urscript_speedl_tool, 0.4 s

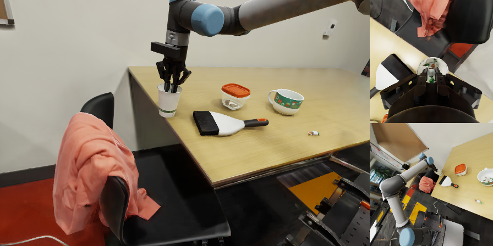R -1 311 750, 0 100 0, -87 0 49, 18. Camera 421, 8 51 86, 99 -16 0

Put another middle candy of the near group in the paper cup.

speedl(in_tool([0.000, 0.002, 0.022, 0.00, 0.00, 0.00]), a=5)
rq_move(254)
